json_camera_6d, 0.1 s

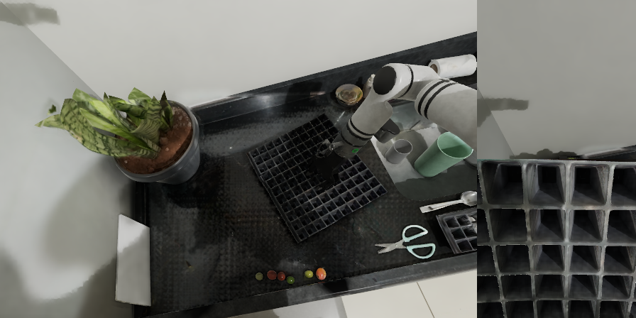R 213 55 684, -21 57 79, 44 78 -45, 44. L -297 -221 292, 9 -24 97, 99 -9 -11, 62. Camera 718, -17 -42 -89
{"right": {"position": [0.213, 0.055, 0.684], "rotation": [0.875, -0.253, 0.413, 0.437, 0.779, -0.449], "gripper": 0.044}, "left": {"position": [-0.297, -0.221, 0.292], "rotation": [-0.115, -0.967, -0.228, 0.990, -0.091, -0.111], "gripper": 0.062}}

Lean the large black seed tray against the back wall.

{"right": {"position": [0.214, 0.058, 0.688], "rotation": [0.877, -0.254, 0.409, 0.436, 0.778, -0.452], "gripper": 0.040}, "left": {"position": [-0.297, -0.221, 0.292], "rotation": [-0.115, -0.967, -0.228, 0.990, -0.091, -0.111], "gripper": 0.062}}
